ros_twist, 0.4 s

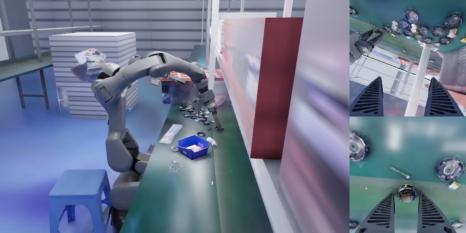R 612 15 22, 42 3 -91, -8 100 0, 64. L 376 273 225, 93 -1 -37, -12 94 -33, 119. Camera 494 -1488 625, -9 93 -34, 99 10 0

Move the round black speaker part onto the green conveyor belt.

right_twist: {linear: {x: -0.057, y: -0.006, z: 0.116}, angular: {x: 0.00, y: 0.00, z: 0.00}}
right_gripper: {position: 0.068}
left_twist: {linear: {x: 0.000, y: 0.000, z: 0.000}, angular: {x: 0.00, y: 0.00, z: 0.00}}
left_gripper: {position: 0.119}
